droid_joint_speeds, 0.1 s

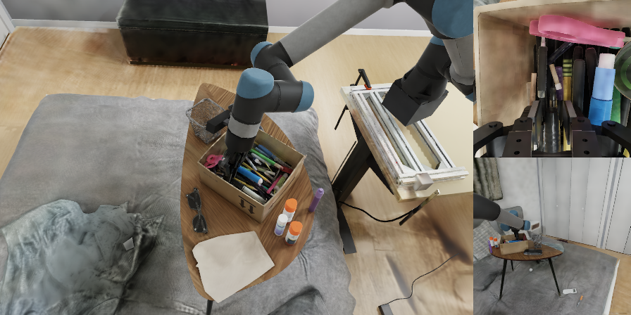R joints -187 -44 73 -136 -79 54, 833 78 69, 31 15 -94, -81 -48 -34, 20. Camera 1004 483 783, -24 -51 -82, -90 43 0

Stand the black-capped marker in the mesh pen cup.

[0.00, 0.00, 0.00, 0.00, 0.00, 0.00, 0.78]
